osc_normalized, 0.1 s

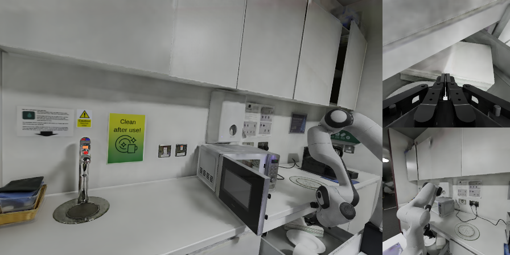R 285 138 -112, 60 -44 -67, -59 -81 0, 1. Camera -194 1327 489, 84 -53 -10, -52 -85 10

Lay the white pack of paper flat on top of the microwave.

[0.000, 0.000, -0.009, 0.000, 0.000, 0.000, 1.00]
